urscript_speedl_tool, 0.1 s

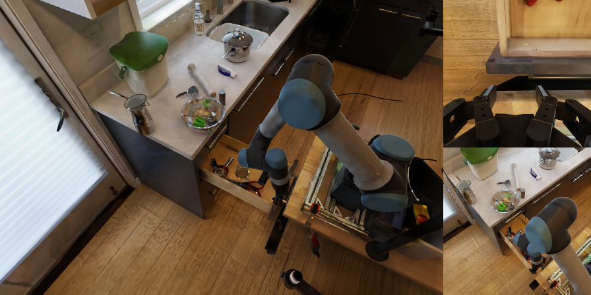R 279 1005 434, 27 95 -16, 51 0 86, 55. Camera 853, 0 81 58, 100 0 0

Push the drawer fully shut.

speedl(in_tool([-0.002, 0.003, 0.009, 0.00, 0.00, 0.00]), a=5)
rq_move(91)
